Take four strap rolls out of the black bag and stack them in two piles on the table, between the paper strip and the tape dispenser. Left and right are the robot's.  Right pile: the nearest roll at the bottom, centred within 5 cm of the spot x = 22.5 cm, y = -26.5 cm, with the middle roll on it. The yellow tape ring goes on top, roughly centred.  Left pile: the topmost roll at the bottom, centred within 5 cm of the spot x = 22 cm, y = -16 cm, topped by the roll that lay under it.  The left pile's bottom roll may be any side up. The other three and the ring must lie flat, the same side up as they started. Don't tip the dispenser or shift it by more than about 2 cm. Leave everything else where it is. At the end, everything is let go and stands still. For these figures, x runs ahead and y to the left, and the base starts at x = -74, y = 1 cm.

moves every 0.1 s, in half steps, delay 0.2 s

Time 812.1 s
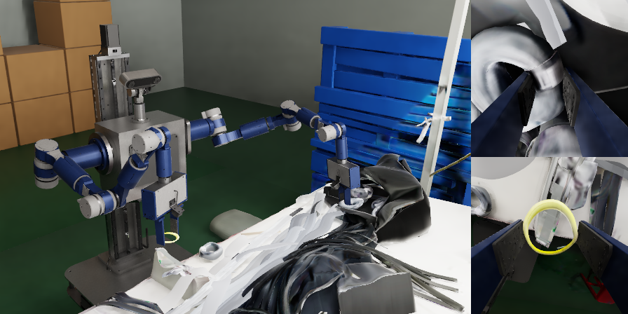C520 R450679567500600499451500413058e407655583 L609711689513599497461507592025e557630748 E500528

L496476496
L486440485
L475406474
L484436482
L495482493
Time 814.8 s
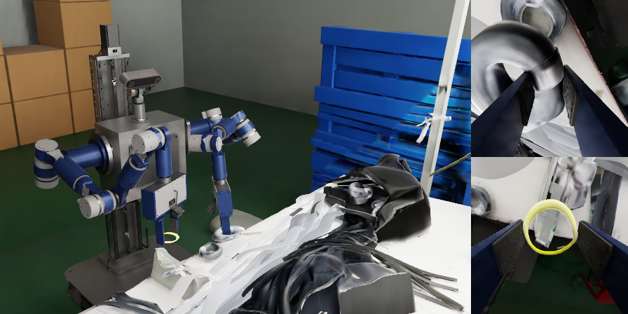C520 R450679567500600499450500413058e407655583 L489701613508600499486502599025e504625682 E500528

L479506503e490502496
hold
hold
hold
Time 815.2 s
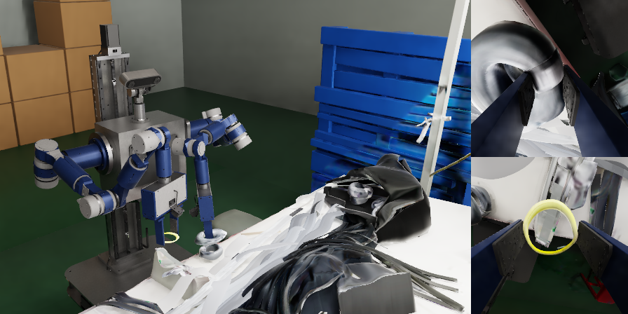C520 R450679567500600499450500413058e407655583 L478704614508600501489500599025e497627680 E500528

hold
L500504500
L500506500
L500508500
L500508500
L500508500
L500508500
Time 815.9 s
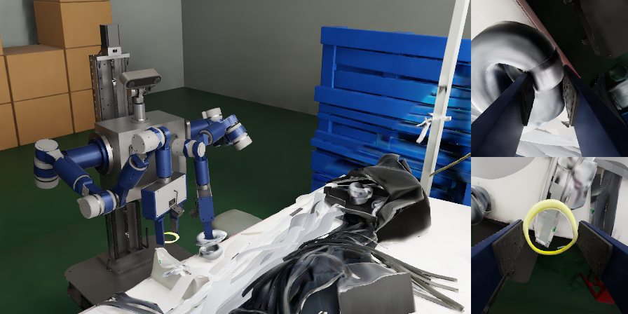C520 R450679567500600499450500413058e407655583 L478705614507600500488500599025e497627680 E500528

L500506500
L500506500
L500508500
L500508500
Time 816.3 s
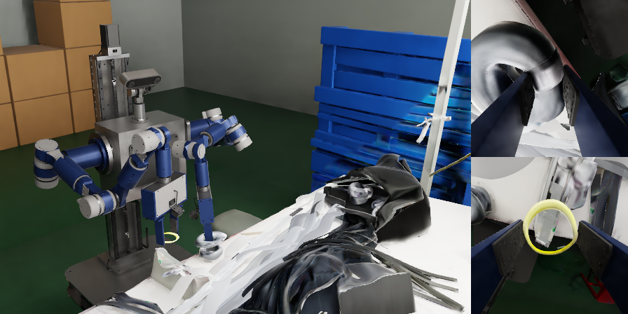C520 R450679567500600499450500413058e407655583 L478706614507600500488500599025e497628679 E500528

L500508500
L500508500
L500508500
L500508500
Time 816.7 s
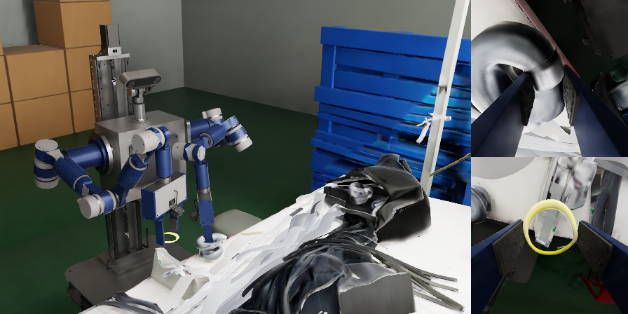C520 R450679567500600499450500413058e407655583 L478708614507600500488500599025e498628679 E500528

L501506499
L500500500
L500500500
hold
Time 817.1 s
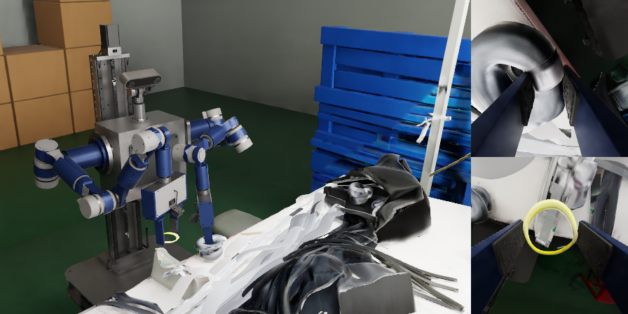C520 R450679567500600499450500413058e407655583 L478709614507600500488500599025e498629679 E500528

hold
L500500500500500500514
L500500500500500500514
L500500500500500500509
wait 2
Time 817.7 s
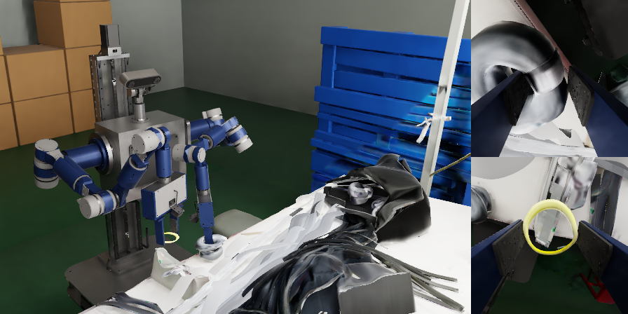C520 R450679567500600499450500413058e407655583 L478709614507600501488500599039e498629679 E500528

hold
L500502500
L500504500
L499476499
L497446500
L514432515500500500511
L531430528500500500511
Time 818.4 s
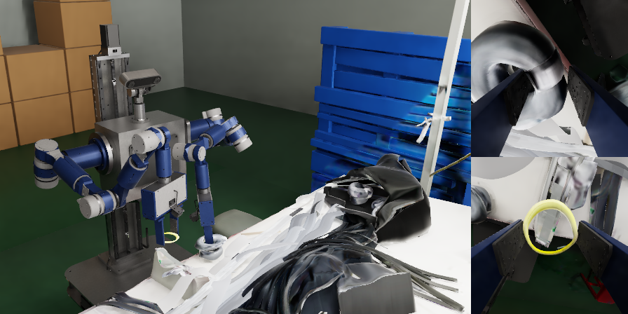C520 R450679567500600499450500413058e407655583 L478706614507600501488500599039e498628680 E500528

L524456519
L507486504
hold
hold
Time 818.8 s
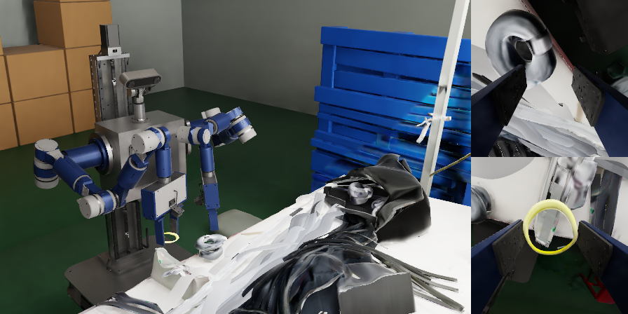C520 R450679567500600499450500413058e407655583 L482695617508600500488501599050e502621683 E500528

hold
L508500500499498499500e506498503
L531498501498490496500e514496505
L564496504498482490500e525494511
L595492505495472485500e536492516
L622490510493464481500e547490523
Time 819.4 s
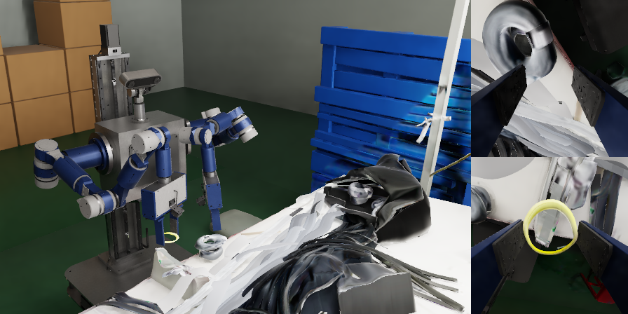C520 R450679567500600499450500413058e407655583 L486695617510600500483502599050e504620684 E500528

L646488520492458476500e557488530
L663484531490452475500e564488536
L674482543487446472500e569490543
L682482558486444471500e572492551
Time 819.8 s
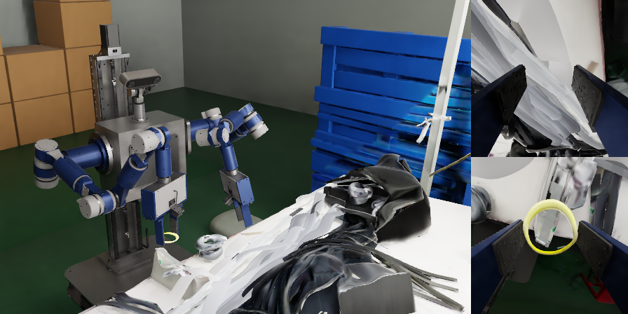C520 R450679567500600499450500413058e407655583 L513693621525597500457511590050e514619689 E500528

L687484573486442471500e572492557
L682486588484442470500e570496563
L674486600484442470500e570500568
L663490609483444471500e566504573
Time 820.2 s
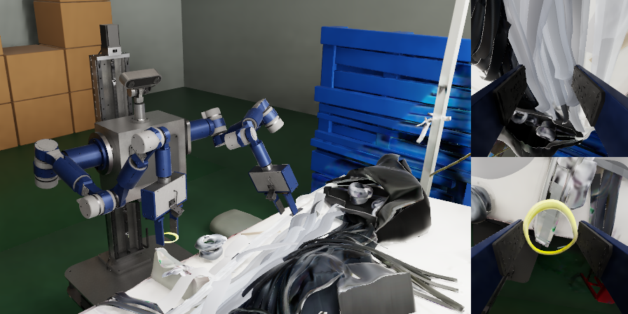C520 R450679567500600499450500413058e407655583 L551690634545589505429532562050e529617700 E500528

L650496618483446471500e562506577
L634500620483450474500e557510580
L616504620483454474500e550512579
L599510618483458477500e544514580
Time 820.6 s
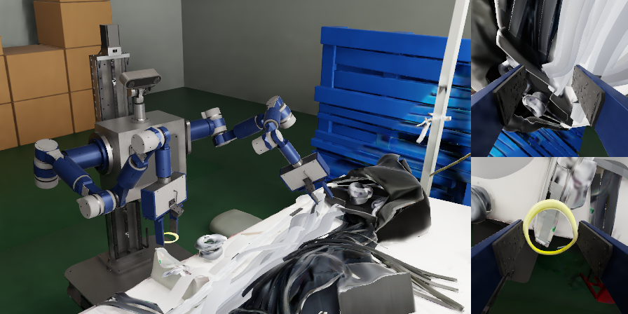C520 R450679567500600499450500413058e407655583 L584688657559579515420555524050e542618715 E500528

L583514612483464480500e538516577
L565516601485468481500e531518571
L552516589485472484500e525518562
L540516576488476486500e519516554
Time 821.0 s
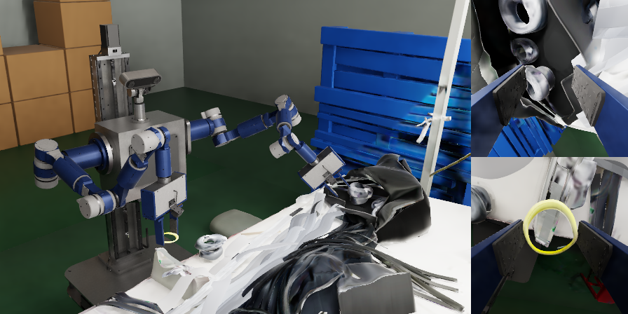C520 R450679567500600499450500413058e407655583 L604690681566571524428569493050e551621731 E500528

L529514561490482491500e514514542
L518512543493488493500e509510532
L510506525496492496500e505506518
L503502508e502502504
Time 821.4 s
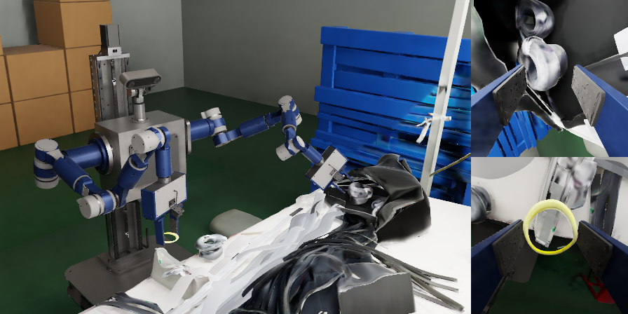C520 R450679567500600499450500413058e407655583 L612693696568567529437574475050e554624741 E500528

hold
hold
hold
hold
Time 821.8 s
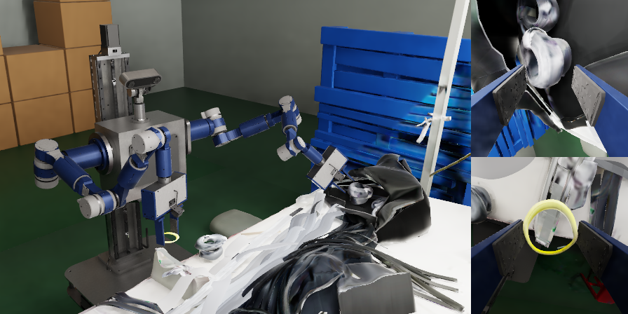C520 R450679567500600499450500413058e408655584 L612694698568567530439574473050e555624743 E500528

R521512519e511504515
R569542567500500503500e532510551
R616574625e553514591
R630586667e556516612
R609576672e544510609
R568550625499498499500e527506575
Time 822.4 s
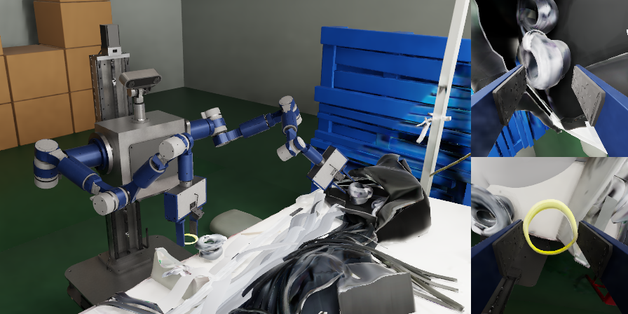C520 R466690585499600499449499414058e413657595 L612694698568567530439574473050e555624743 E500528

R527518554e509504532
R505504510
hold
hold
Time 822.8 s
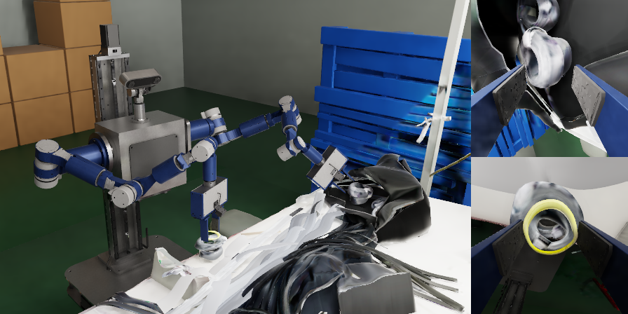C520 R479699606499600499451498413058e419658609 L612694698568567530439574473050e555624743 E500528

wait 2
R500502500
R500506500
R500508500
R500508500
R501506499
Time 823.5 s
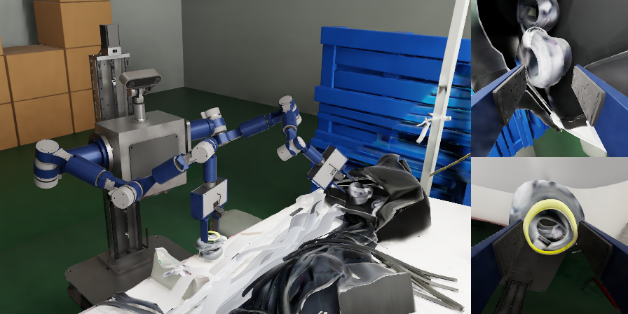C520 R479700606499600499451499413058e419659609 L612694698568567530439574473050e555624743 E500528

R501506499
R500508500
R500508500
R500508500
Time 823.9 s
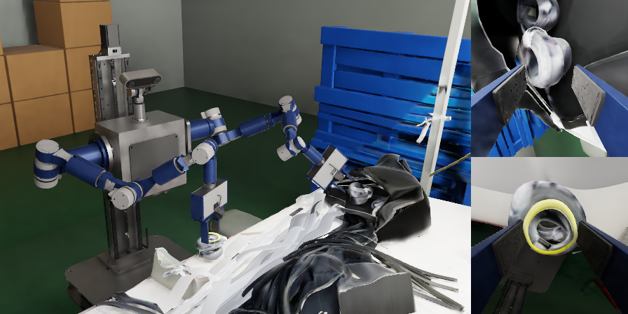C520 R479701606499600499451499413058e419659609 L612694698568567530439574473050e555624743 E500528

R500508500
R499508499
R500508500
R500508500
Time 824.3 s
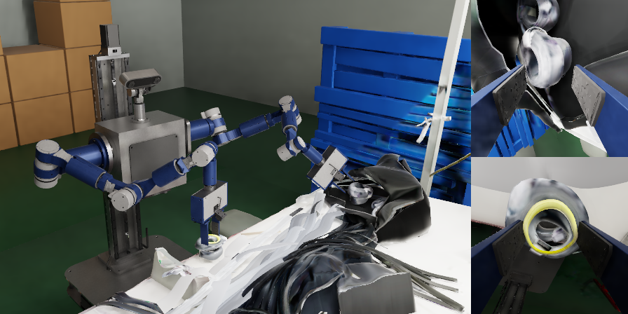C520 R479702606499600499451499413058e419661609 L612694698568567530439574473050e555624743 E500528

R500508500
R500508500
R500500500
R500500500
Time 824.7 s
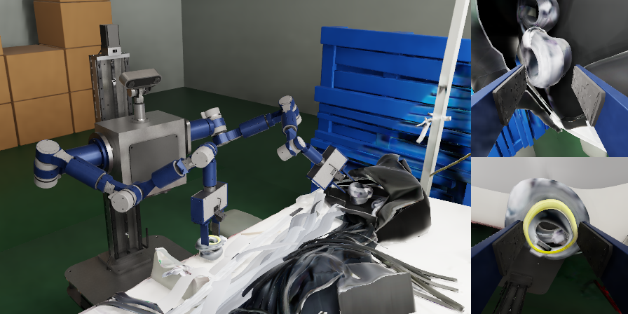C520 R479703606500600499451499413058e419662609 L612694698568567530439574473050e555624743 E500528

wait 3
R500500500
R500498500500500500514
R500498500500500500514
R500476500500500500507
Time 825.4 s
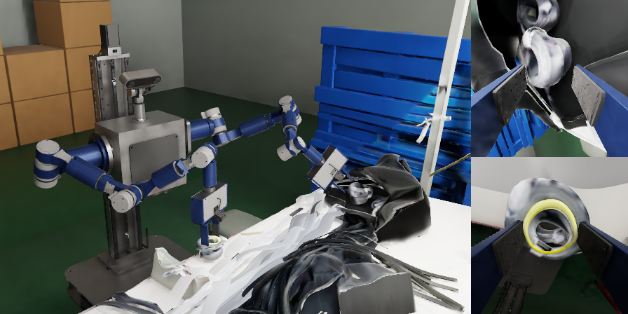C520 R479703606500600499451499413062e419662609 L612694698568567530439574473050e555624743 E500528

R500454500
R474440469500500500505
R447436439500500500505
R435438426500502500507
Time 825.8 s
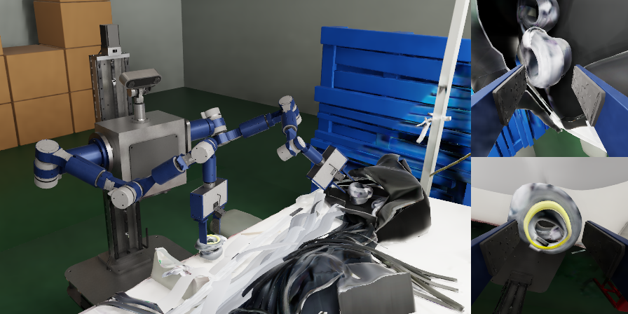C520 R478698604499600499451498413074e419658607 L612694698568567530439574473050e555624743 E500528

R437436427499500499505
R437436427500500500506
R437436427500500500505
R464462457
